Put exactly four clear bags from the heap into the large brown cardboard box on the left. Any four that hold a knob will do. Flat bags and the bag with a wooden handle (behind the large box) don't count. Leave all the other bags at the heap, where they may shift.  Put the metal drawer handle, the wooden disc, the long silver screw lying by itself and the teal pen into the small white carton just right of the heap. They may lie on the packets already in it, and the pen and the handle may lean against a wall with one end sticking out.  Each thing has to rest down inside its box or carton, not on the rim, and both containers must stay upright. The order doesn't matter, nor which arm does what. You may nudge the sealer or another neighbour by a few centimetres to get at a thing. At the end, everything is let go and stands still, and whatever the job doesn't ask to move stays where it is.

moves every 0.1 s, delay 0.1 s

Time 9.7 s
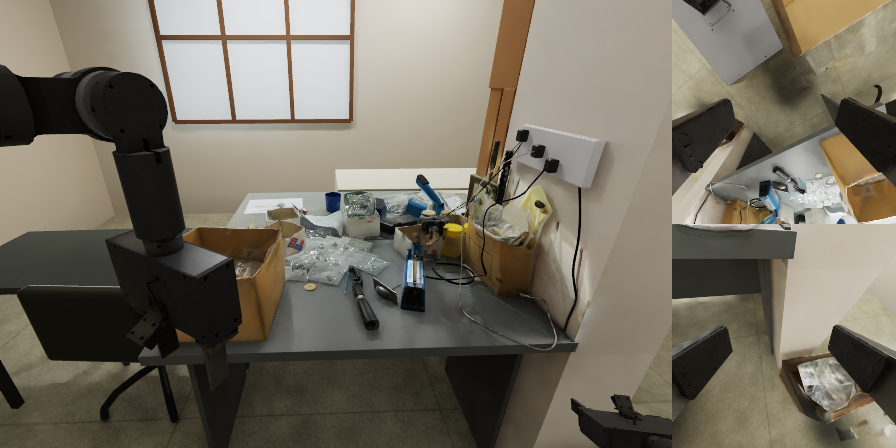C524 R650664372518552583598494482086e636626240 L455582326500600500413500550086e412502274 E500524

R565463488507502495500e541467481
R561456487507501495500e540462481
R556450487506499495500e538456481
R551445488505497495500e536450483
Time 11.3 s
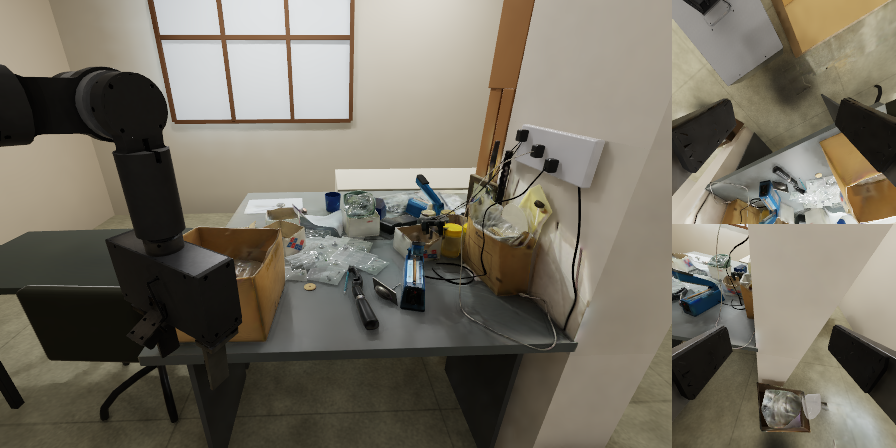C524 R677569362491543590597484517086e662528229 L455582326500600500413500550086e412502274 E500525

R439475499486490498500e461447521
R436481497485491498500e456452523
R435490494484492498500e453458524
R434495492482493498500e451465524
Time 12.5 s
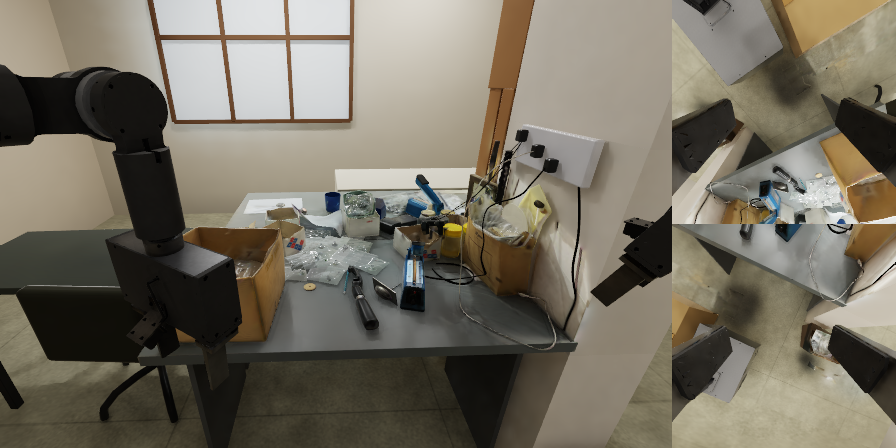C524 R600568345484594531589500545086e601491254 L455582326500600500413500550086e412502274 E500525

R466517476487501494500e461504509
R471516477488501494500e465505508
R475514478489500494500e470506506
R479512480491501495500e474506505
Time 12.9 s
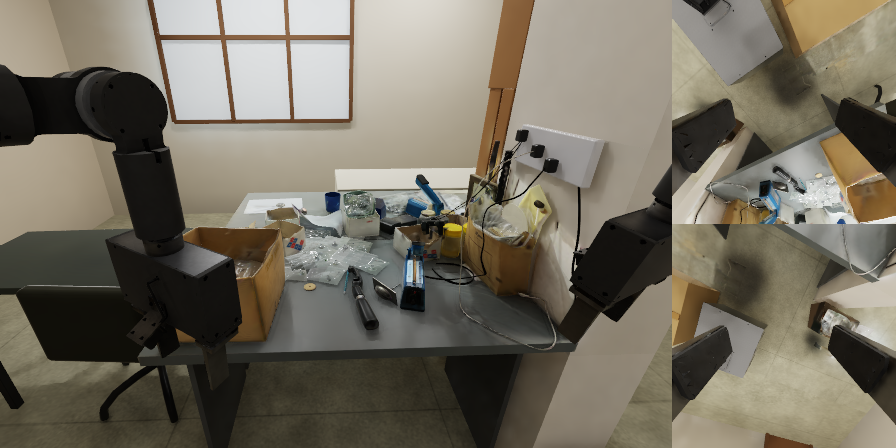C524 R585576335493599512590501544086e585493258 L455582326500600500413500550086e412502274 E500524

R483510484493501496500e479506503
R487508487494500496500e484505503
R491506491496500497500e489504502
R495503495e494502501
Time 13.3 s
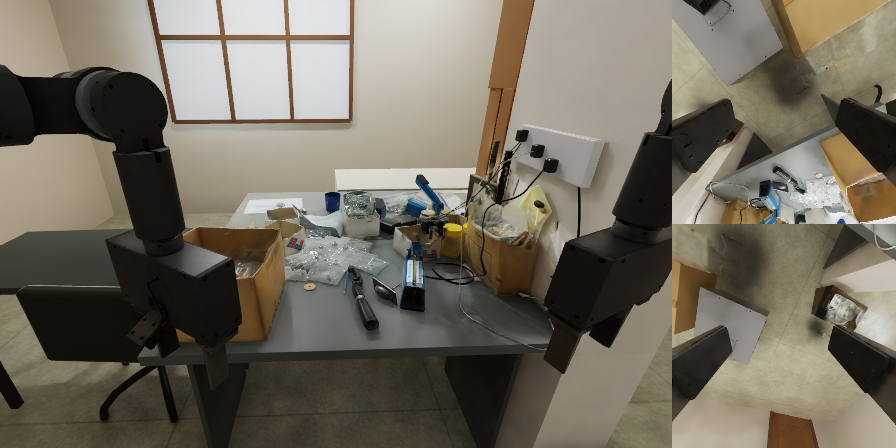C524 R579580328499600502590500543086e577495259 L455582326500600500413500550086e412502274 E500524

R499501498e498501501
hold
hold
hold
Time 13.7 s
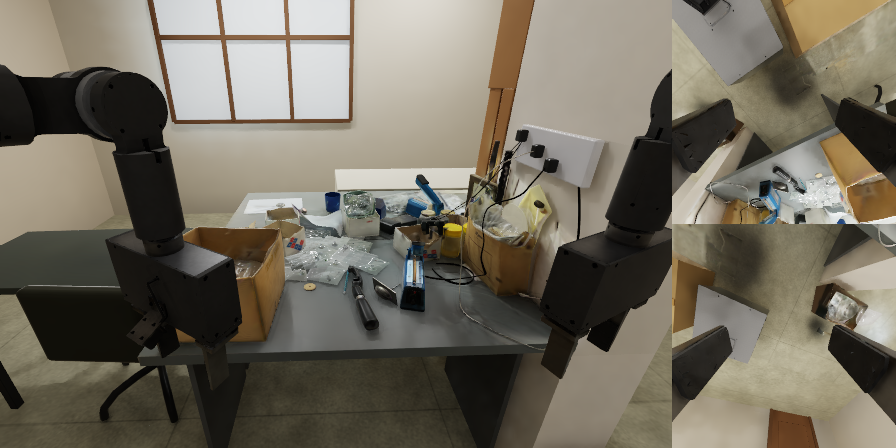C524 R578580328500600501590500543086e576496260 L455582326500600500413500550086e412502275 E500524

hold
B505499501
B510498502
B515498503
B518497504
B519496504
B519496504
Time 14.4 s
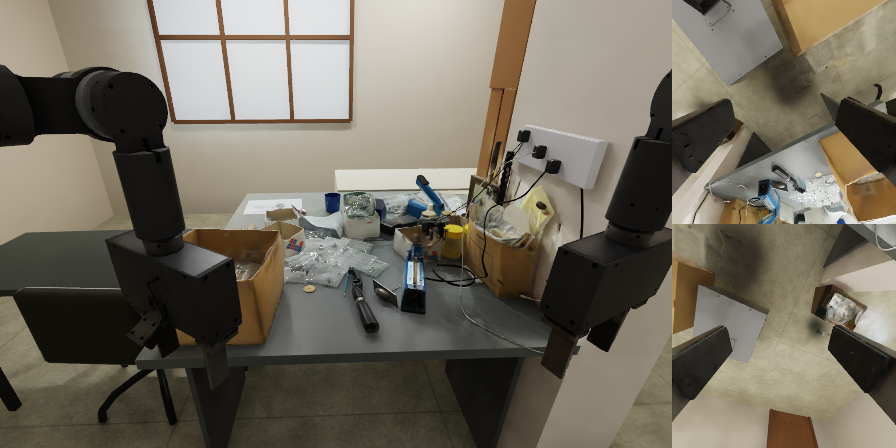C524 R578581324500600501590500543086e575496256 L455583322500600500414500550086e411502271 E500525

B519495504
B519495504
B519495504
B519496504
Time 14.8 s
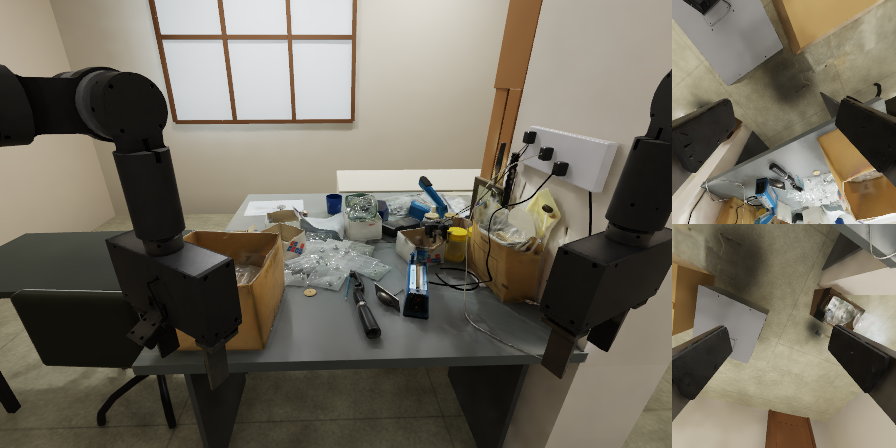C524 R576581327500600501590500543086e573496258 L453583325500600500413500550086e410503273 E500525

B519496504
B519496505
B519496505
B519495505
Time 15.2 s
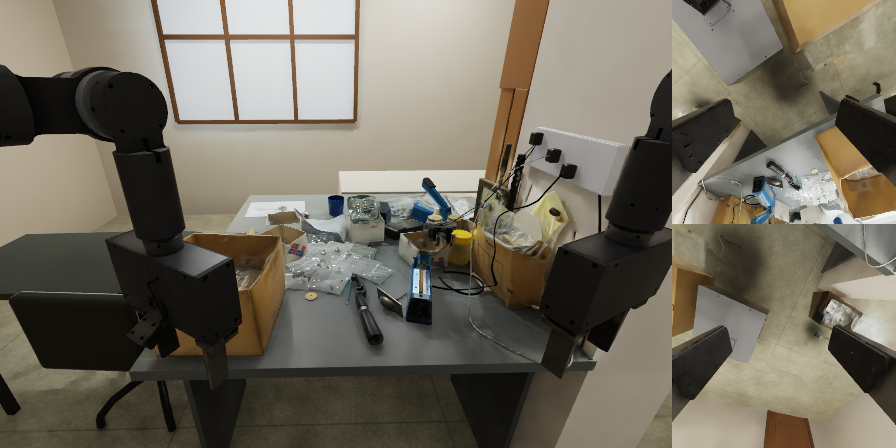C524 R577583324500600501591500543086e574499256 L454585323500600500414500551086e411505272 E500525

B519495504
B519495504
B519495504
B519496504
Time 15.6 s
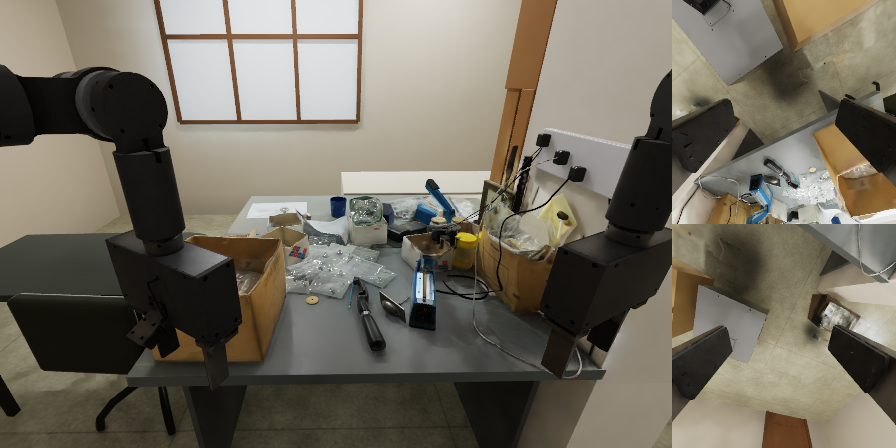C524 R577581327500600501590500543086e574496259 L454582325500600500414500550086e410502274 E500525

B519496505
B519496505
B519496505
B518495504
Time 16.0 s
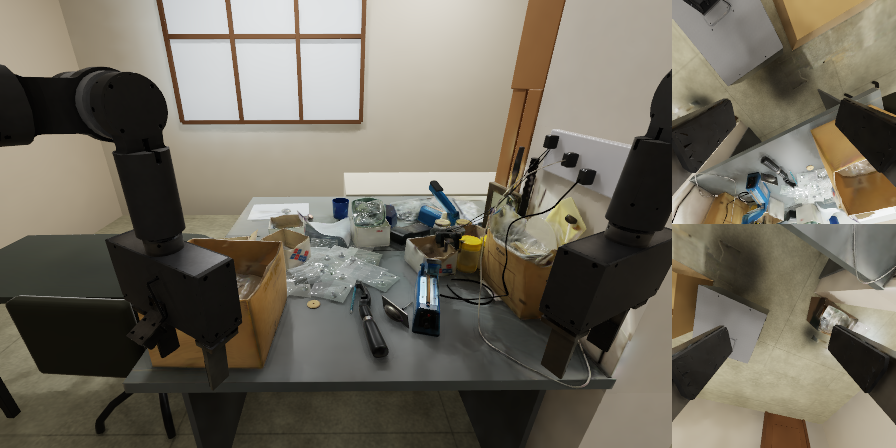C524 R573584331500600501591500542086e570499263 L451585330500600500414500551086e407505279 E500525

B518495504
B518495504
B519495504
B519496504
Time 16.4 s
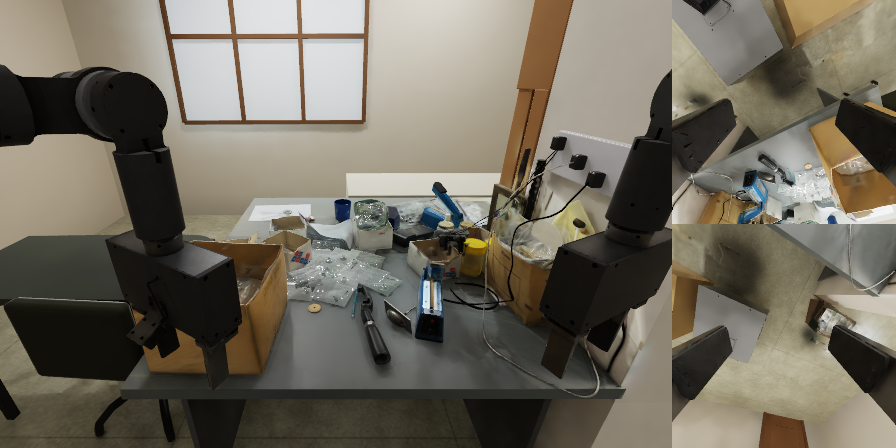C524 R575582329500600501590500543086e573497261 L452584327500600500413500550086e409504276 E500524

B519496504
B519496505
B519495505
B519495504
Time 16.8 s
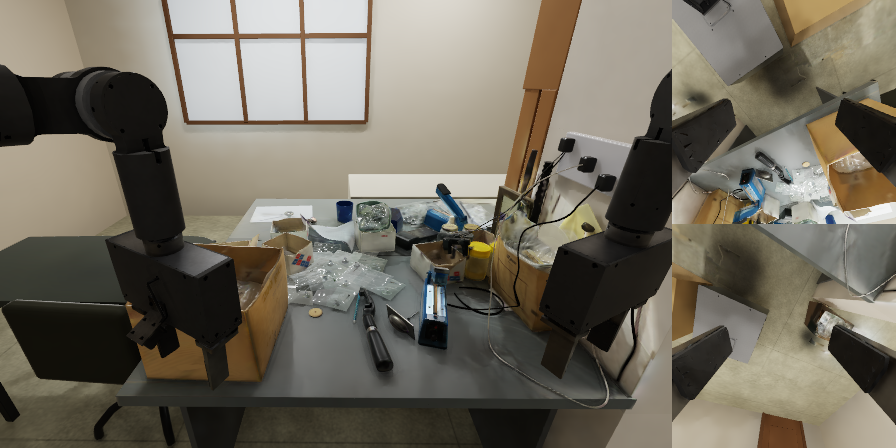C524 R578582329500600501590500544086e576497261 L455584326500600500413500549086e412503275 E500524

B519495504
B519496504
B519496504
B519496505
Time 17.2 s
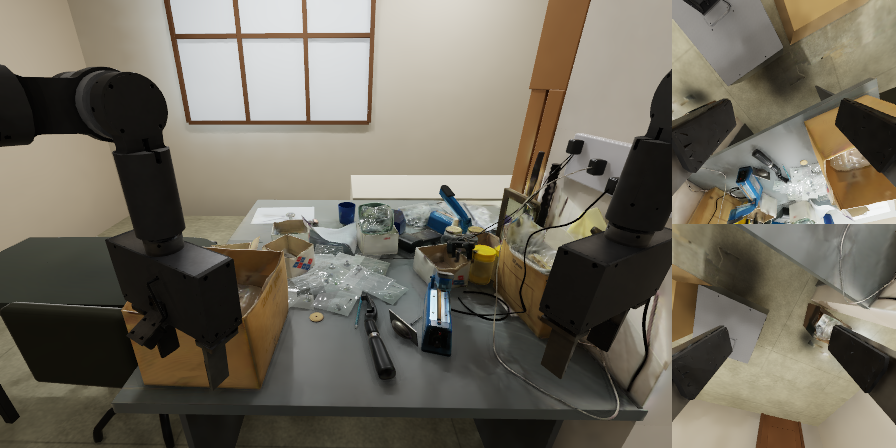C524 R577579327500600501591500542086e574495259 L454581326500600500414500551086e410501276 E500524

B519495505
B519495504
B519495504
B519495504
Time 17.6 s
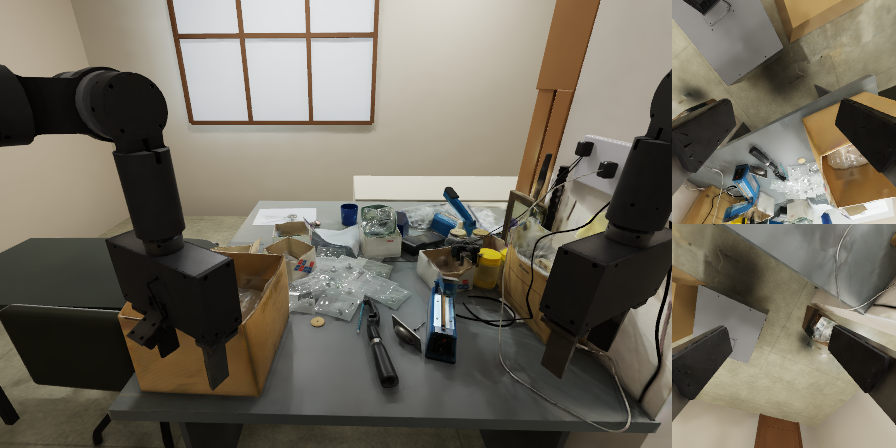C524 R575582329500600501590500543086e573497261 L452584327500600500413500550086e409504276 E500524

B519496504
B519496505
B519496505
B519495505
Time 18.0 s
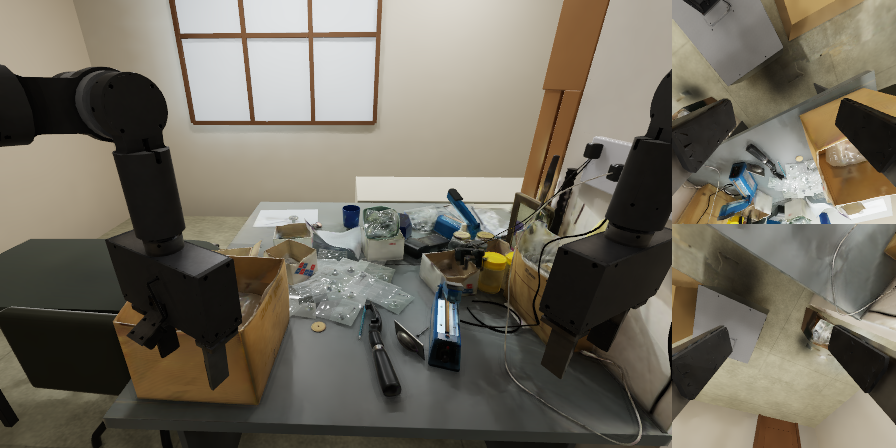C524 R577582326500600501591500542086e574498258 L454584325500600500414500551086e411504275 E500524

B519495505
B519495504
B519495504
B519496504
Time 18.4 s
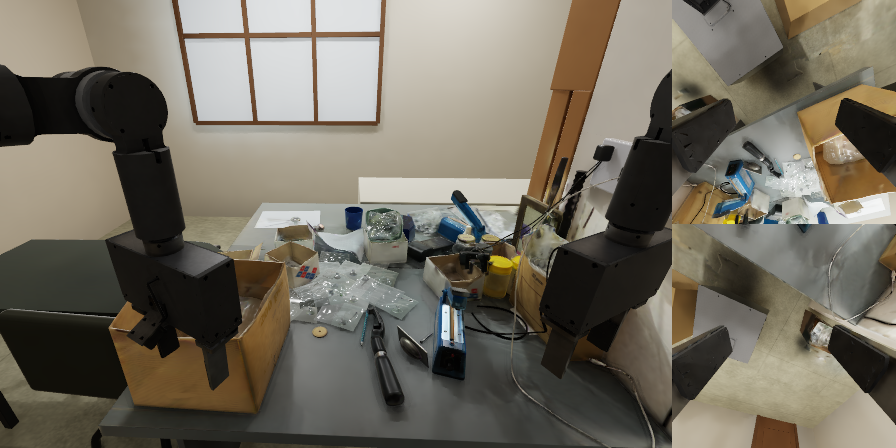C525 R577583326500600501590500543086e574498257 L454585324500600500413500550086e411505273 E500524

B518496504
B518496504
B518495505
B519495505
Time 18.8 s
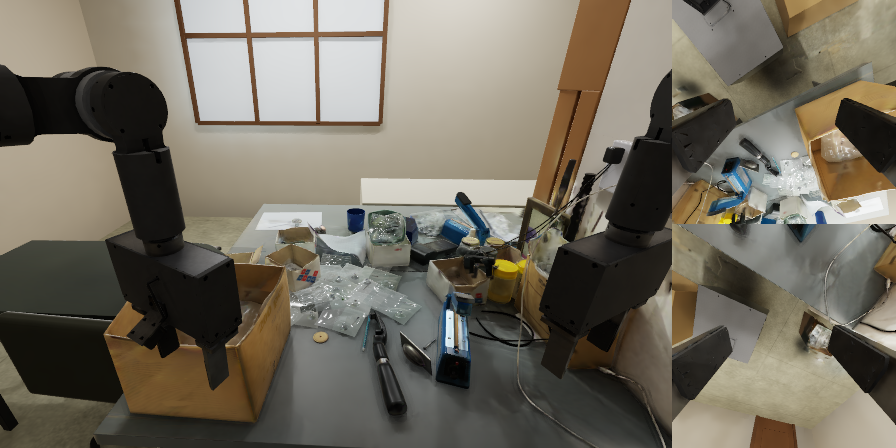C523 R578578330500600501590500544086e576493262 L455580327500600500413500549086e412500276 E500524

B519495504
B519495504
B519495504
B519496504
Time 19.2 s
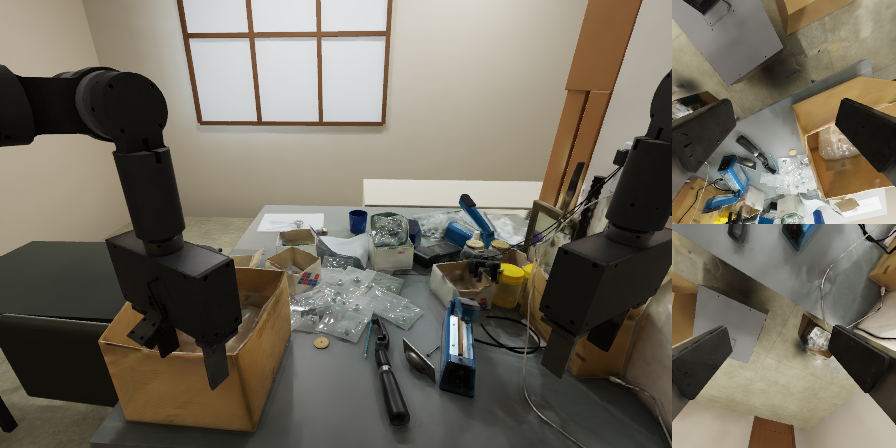C524 R576577325500600501591500542086e573492257 L453579324500600500414500551086e409498273 E500524

B519496505
B519496505
B519495505
B519495504
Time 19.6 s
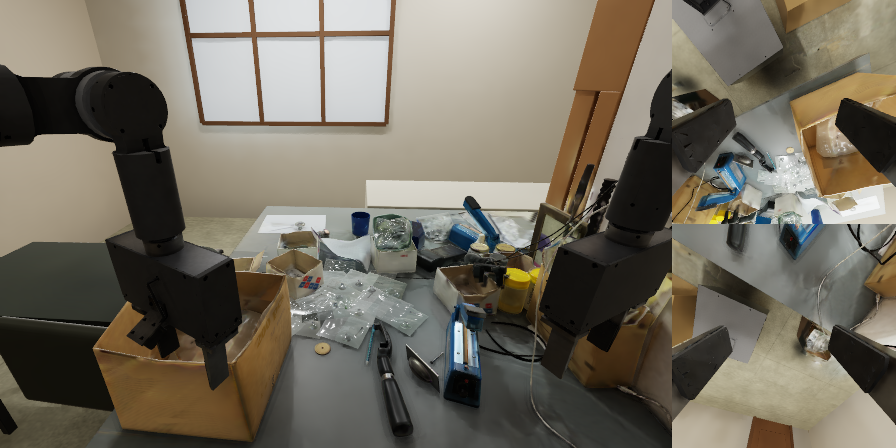C524 R576581326500600501591500542086e573496258 L454583326500600500414500551086e409502275 E500524

B519495504
B519495504
B519496504
B519496504
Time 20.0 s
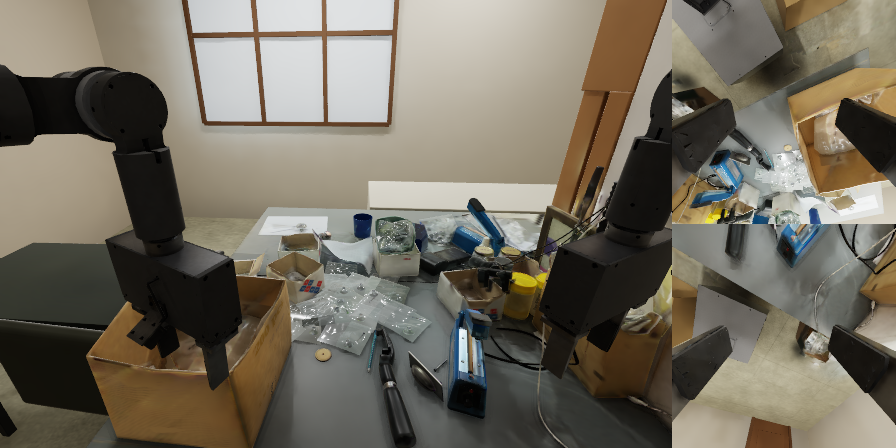C523 R576577329500600501590500544086e575492261 L454578326500600500413500549086e411498274 E500524

B519496505
B519495505
B518495504
B518495504
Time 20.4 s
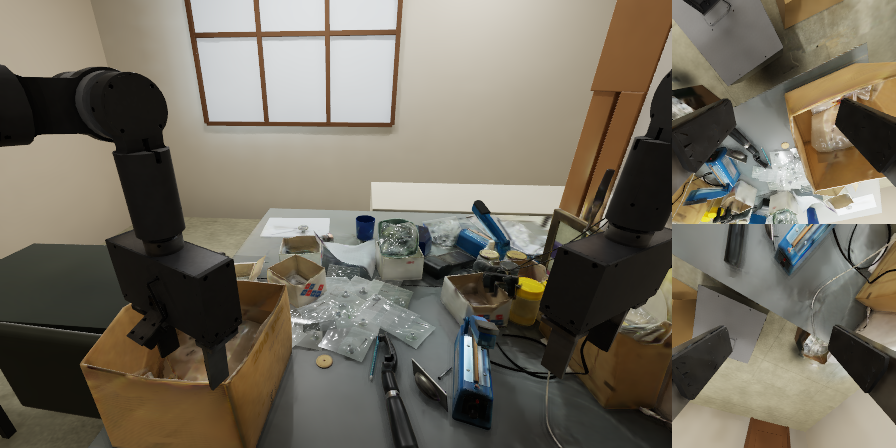C524 R578581327500600501590500543086e575496259 L455583326500600500414500550086e411502274 E500524

B518495504
B519495505
B519496505
B519496504
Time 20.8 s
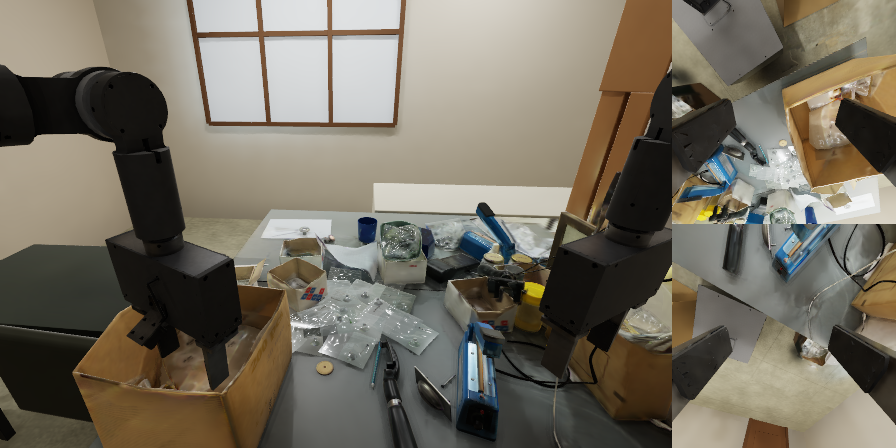C524 R580582325500600501590500543086e577497256 L457583323500600500414500550086e413503272 E500524

B519496504
B519496504
B519495504
B519495504
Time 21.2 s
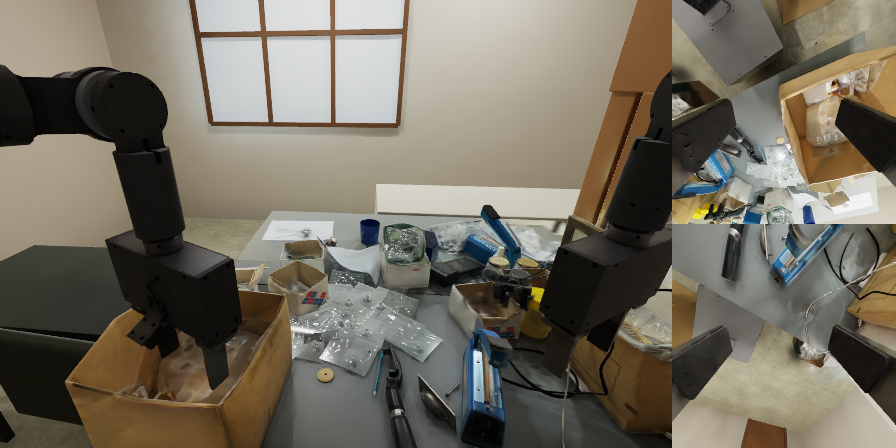C524 R575577330500600501590500543086e572492262 L452579329500600500414500550086e409498278 E500524

B519495505
B519495505
B519496505
B518496504
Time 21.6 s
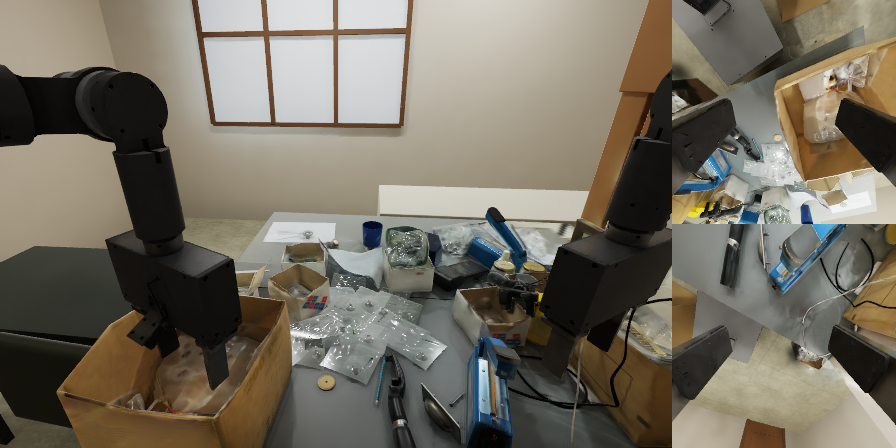C524 R579579325500600501591500542086e575494257 L456581325500600500414500551086e412500275 E500524

B518496504
B518496504
B519495505
B519495505
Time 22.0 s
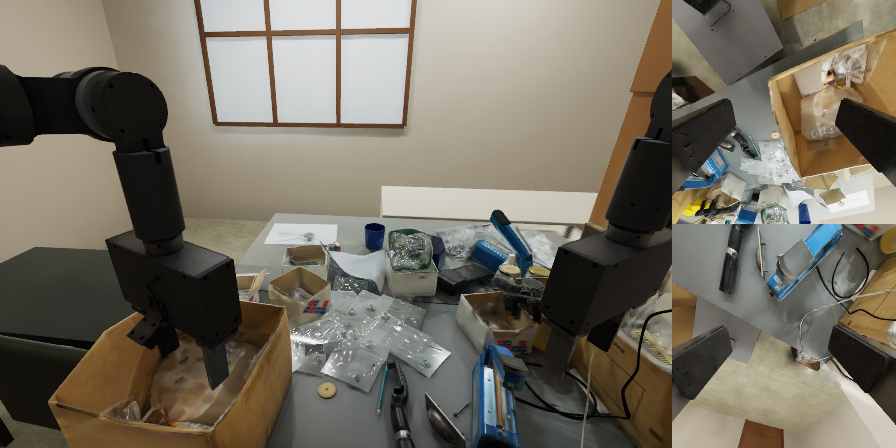C524 R577580328500600501590500543086e574495260 L454582327500600500413500550086e410501276 E500524

B519495505
B519495504
B519496504
B519496504
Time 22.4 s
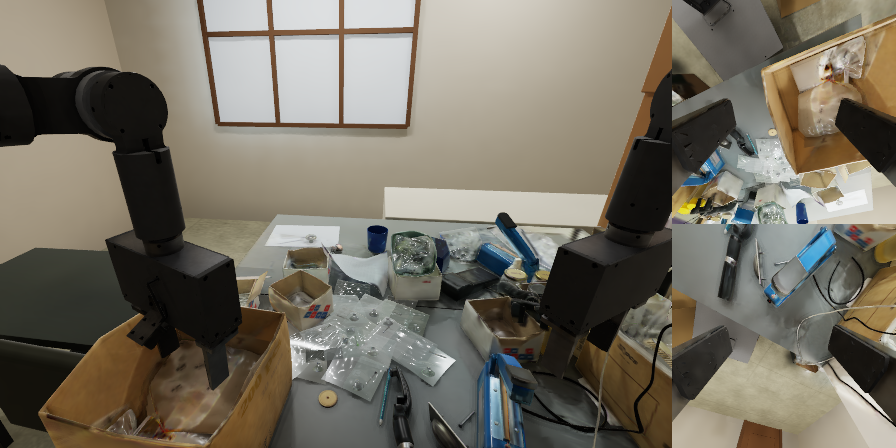C524 R577581327500600501590500543086e575496258 L455583325500600500413500550086e411502273 E500524

B519496504
B519496504
B519496505
B519496505
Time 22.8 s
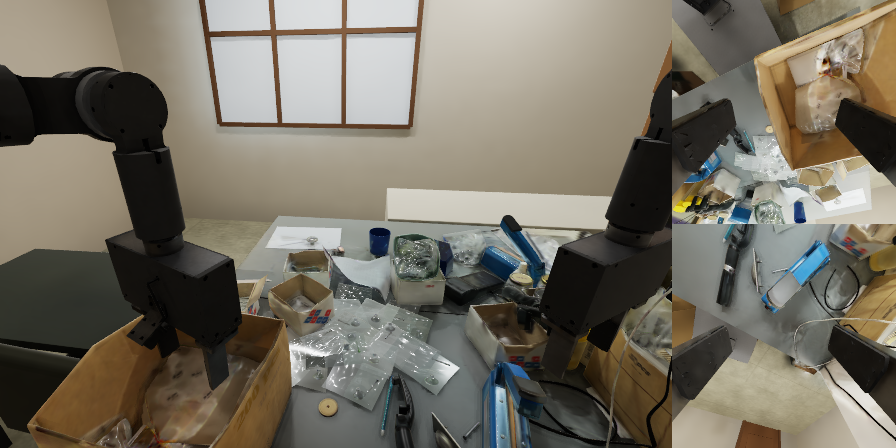C524 R578581327500600501590500544086e576496259 L455583325500600500413500549086e412502273 E500524

B518496504
B518496504
B518496504
B519496505
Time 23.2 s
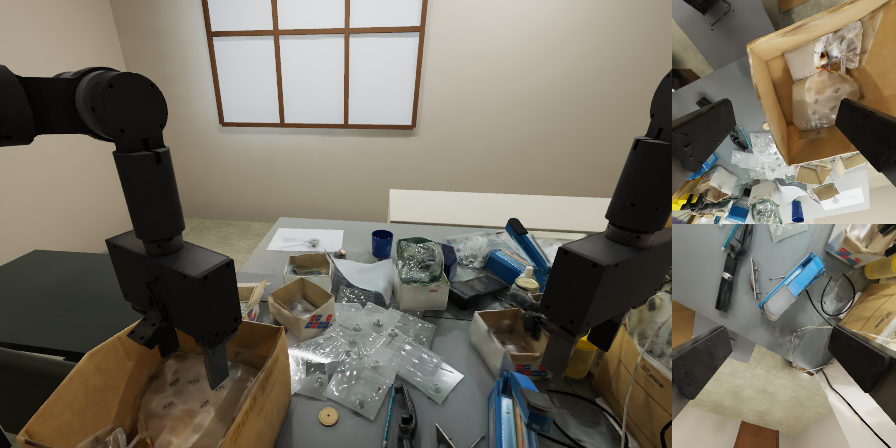C524 R577580328500600501590500543086e574495260 L454581327500600500414500550086e411501276 E500524

B519496505
B519496504
B519496504
B519496504
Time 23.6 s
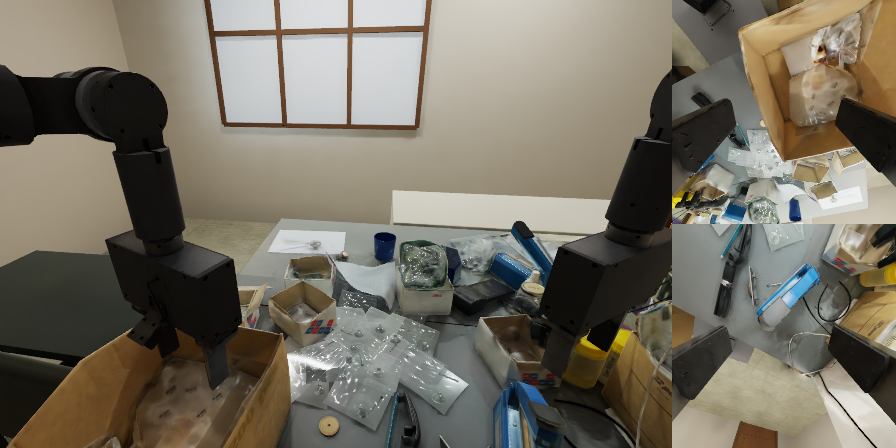C524 R575579325500600501591500542086e572494257 L453581324500600500414500551086e409501274 E500524

B519497505
B519497505
B519497504
B519497504
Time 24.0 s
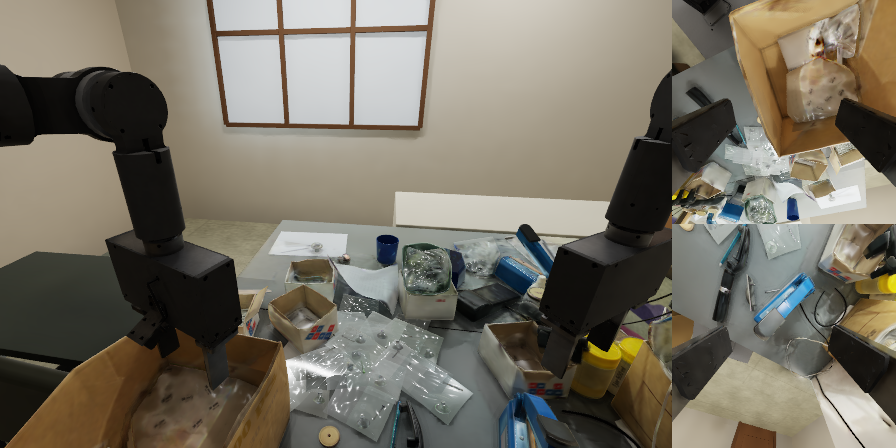C524 R577578325500600501590500543086e575493257 L454579323500600500413500550086e411499272 E500524

B519497504
B519497505
B519497505
B519498505
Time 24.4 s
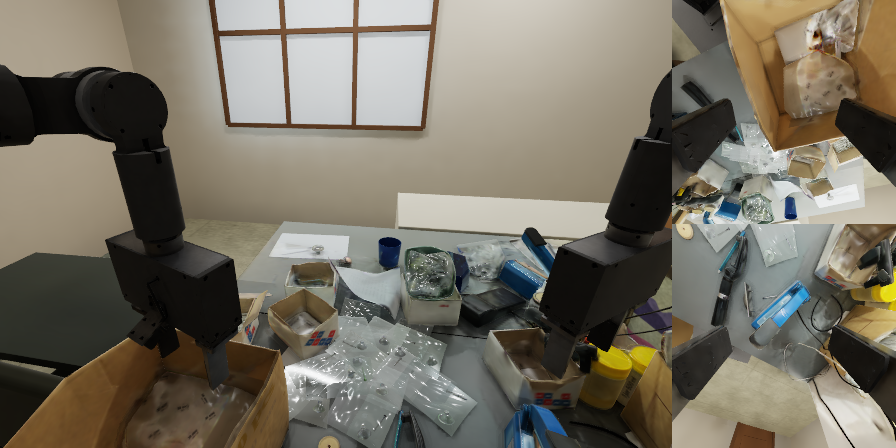C524 R577581327500600501590500543086e575496258 L454583325500600500413500550086e411502274 E500524

B519498504
B519498504
B519498504
B519498504
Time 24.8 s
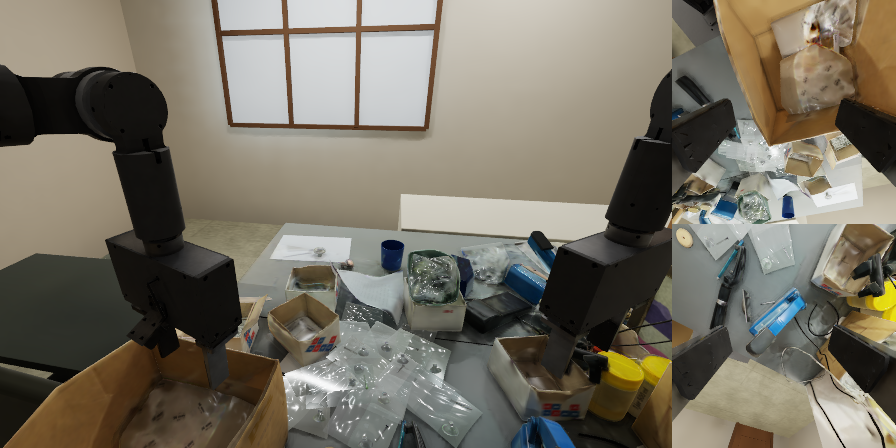C524 R576578326500600501591500542086e573493258 L454579325500600500414500551086e410499274 E500524

B519498504
B520498505
B520498505
B520498504
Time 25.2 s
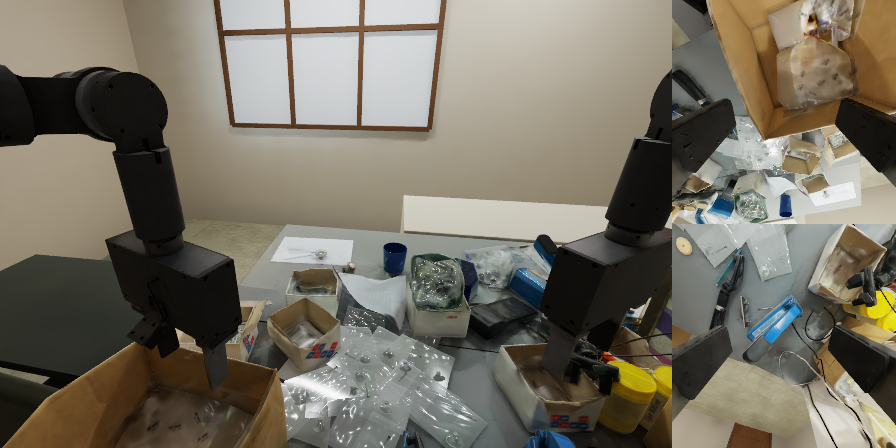C524 R576582327500600501590500543086e573497258 L453584325500600500414500550086e409503275 E500524

B519498504
B519498504
B519498505
B519498505
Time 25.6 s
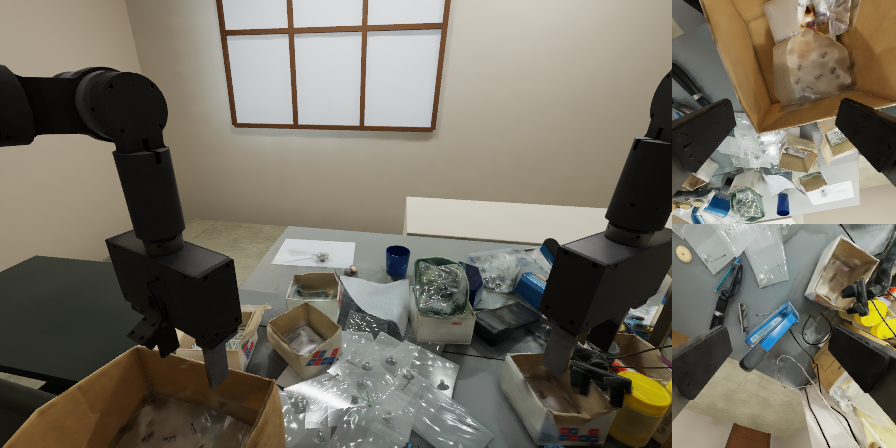C524 R576581328500600501590500544086e574496260 L454583325500600500413500549086e410502274 E500524

B519498504
B519498504
B519498504
B520498505
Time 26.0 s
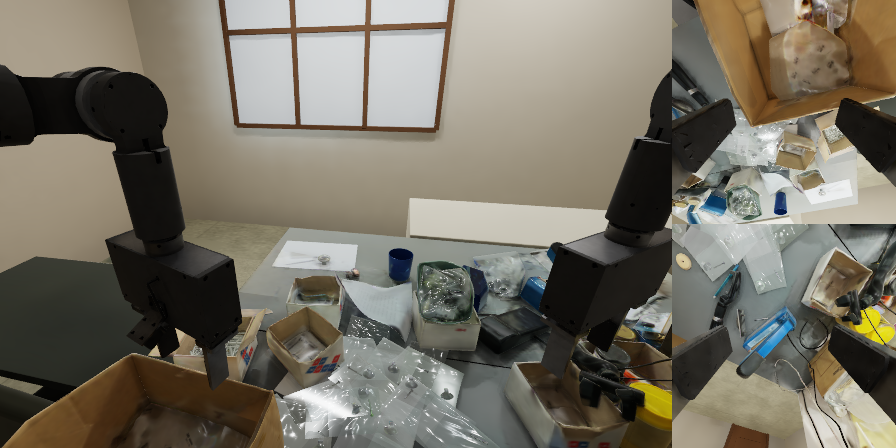C523 R578580328500600501591500542086e575495259 L455581327500600500414500551086e411501276 E500524

B520498505
B515499503
B510500502
hold
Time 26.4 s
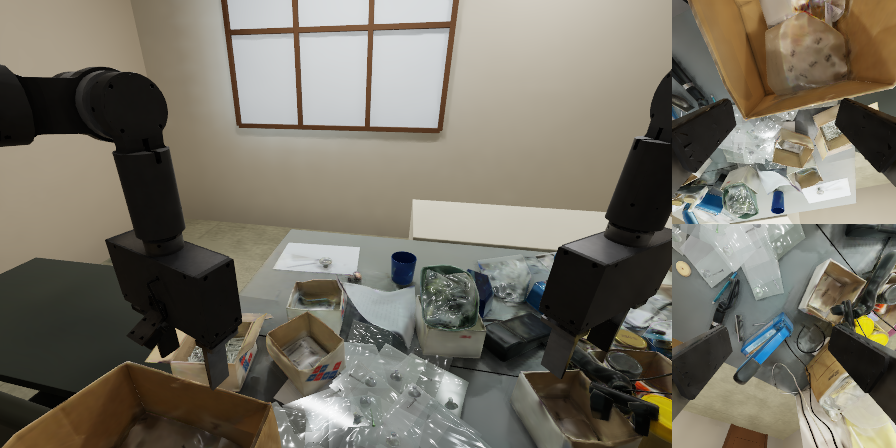C524 R578583330500600501590500543086e575498261 L455585328500600500413500550086e412504277 E500524

hold
hold
hold
hold
E483650
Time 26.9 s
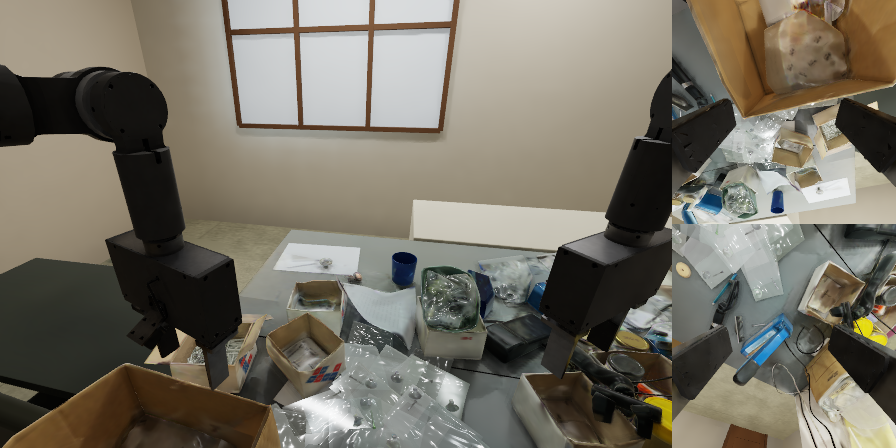C524 R578583330500600501590500543086e575498261 L455585328500600500413500550086e412504277 E500528

E483650
E494602
E499532
hold
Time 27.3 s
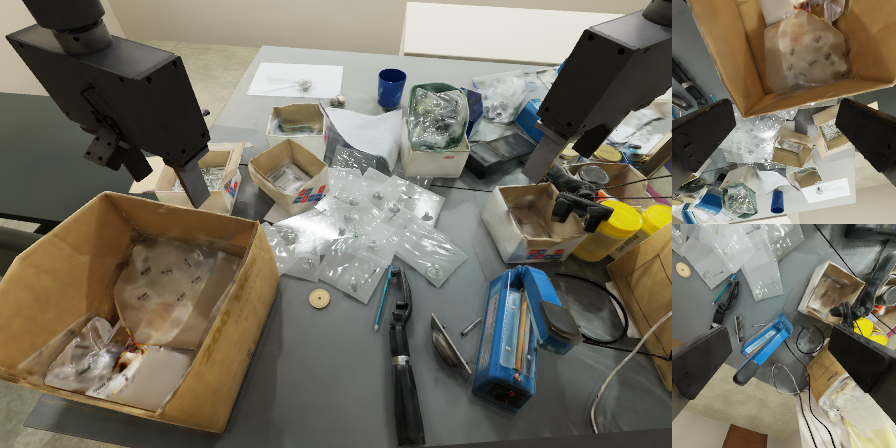C553 R571572328500600501588500548086e573487259 L449573319500600500411500545086e409493265 E497554

hold
hold
R495507495500501500460 L513500508502501499462
R491514491500501500460 L526500515504502497462
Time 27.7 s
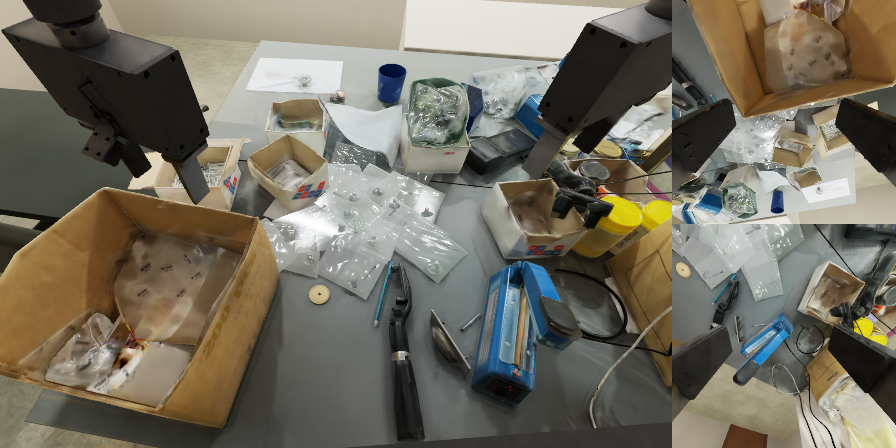C554 R570571325500600501588500548074e570485257 L448572318500600500411500545075e408492264 E497554

R486524484501501499460 L539510521506504495486
R481534478502502499472 L547518526508505495500
R479538475503502500491e497495482 L544531525509505495500
R478539475503502500500e501495485 L540541522509505494500
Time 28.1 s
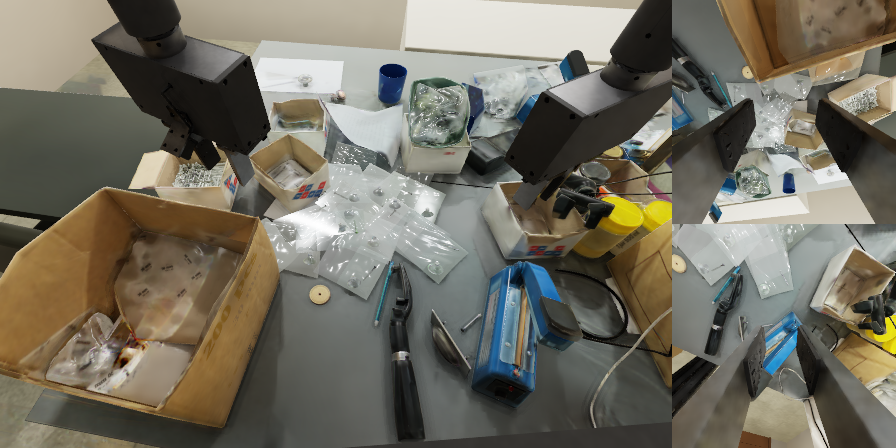C554 R563583317500600503589498545025e565485251 L466578328507599511414501551050e416497268 E497554

R477539474503501500500 L536545519508504494500
R477540474503502499500 L534548518508504495500
R478540475502502499500e492502498 L533549519508505495500
R478540474502502499500e497501504 L534549519508505495500e511528520
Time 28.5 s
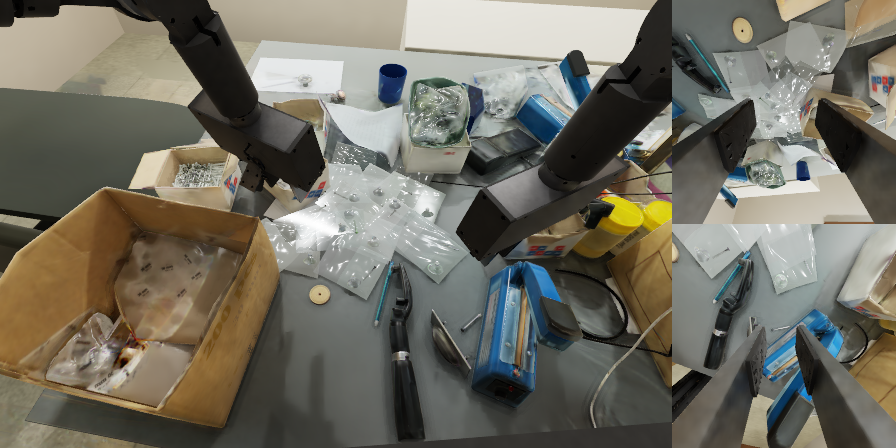C554 R553601306501600508591496542024e561485245 L482597337517596523418501557050e421504274 E497554

R477541473503501500500 L534549518508505494500
R477541474503501500500 L534549517508505494500
R484536480 L529545514507504495500
R489533485501501499500e492509522 L524543512506503496500
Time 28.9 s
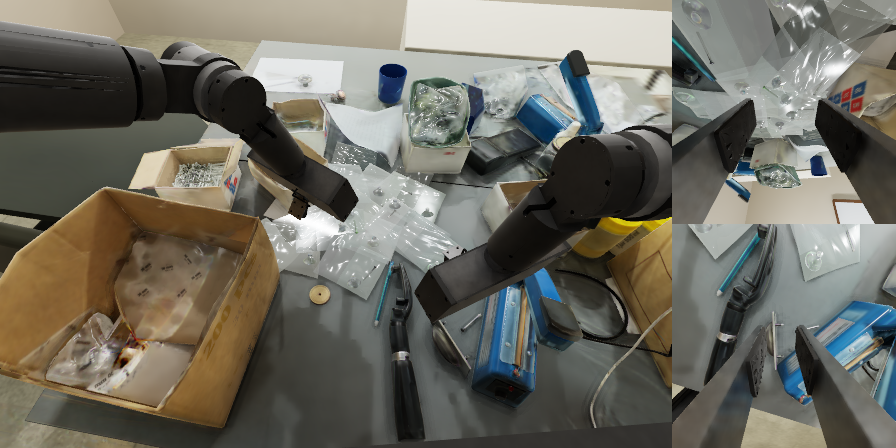C554 R543618295501599512591494540024e557488248 L497618344527590533422501562050e427517282 E497554

R494529493e498509529 L513536506503502498500
R499525496 L505530500
R501513498 L501516500
R500503499 L500504500e498506503
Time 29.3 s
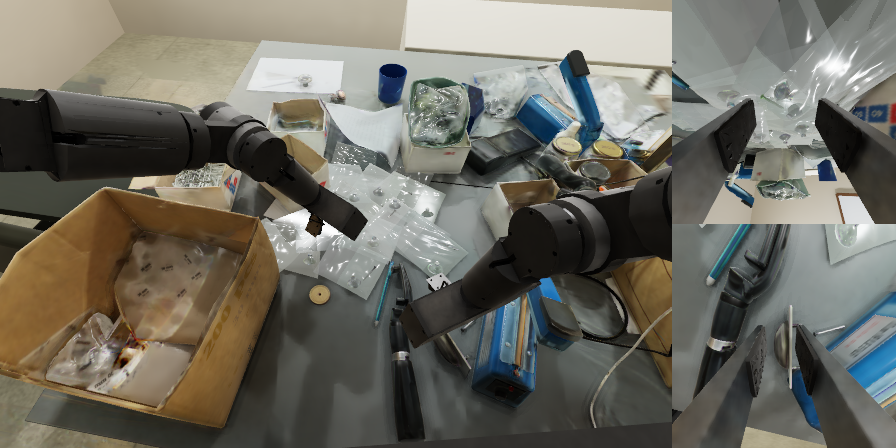C554 R541630292502599512592493539024e554492257 L501632347531588536423501564050e431527285 E497554

Le497503502
hold
hold
hold
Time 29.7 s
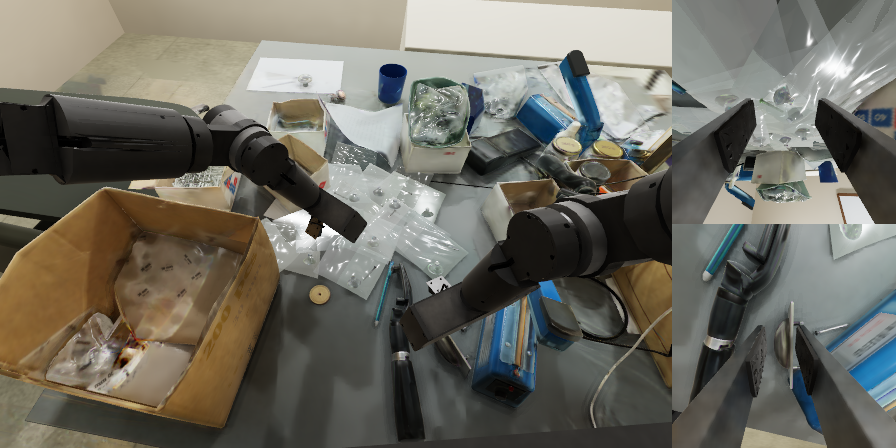C554 R541630292502599512592493539024e555492259 L501633347530588536424500564050e431529286 E497554

R504502503499500504500 L506503505501500499500
R509505506498499508500 L513507509502500498500
R506511504498500505500 L508514505
R502515501 L502519501
R501512500 L500516499
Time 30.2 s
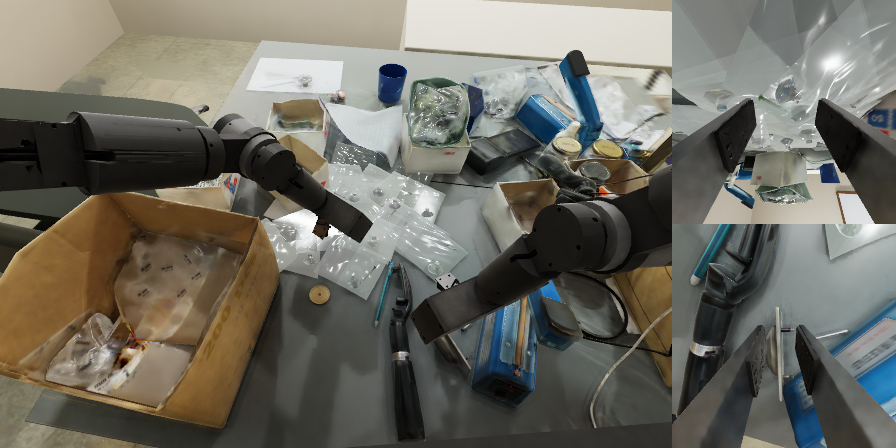C554 R544634294496599510592500539024e564493269 L505637349532587538423501564050e433534287 E497554

R501508500e504506512 L500511499
R500504500500500500477 L500505500500500500460
R500501500500498500477 L500501500500500500460e496504503
L499499499500500501474e497505503
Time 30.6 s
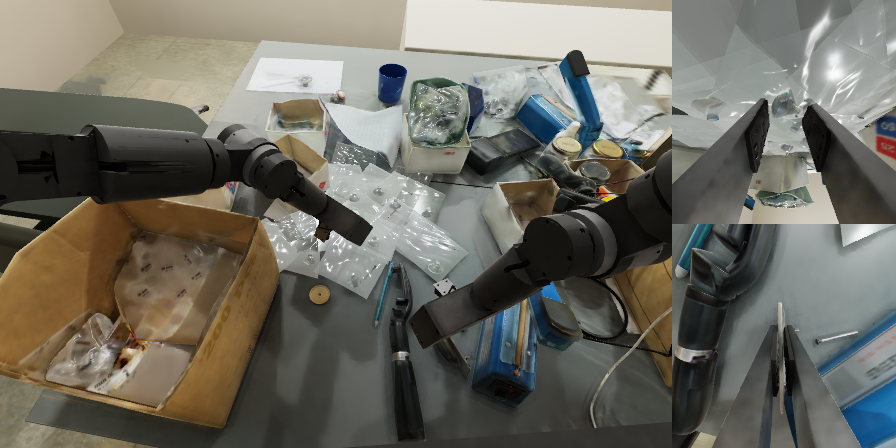C554 R544637293496599510592500540003e564495274 L505639350533586539423500564025e433536287 E497554

L499499499500500501477
L499500499499500500477
L500500500500500500477
hold
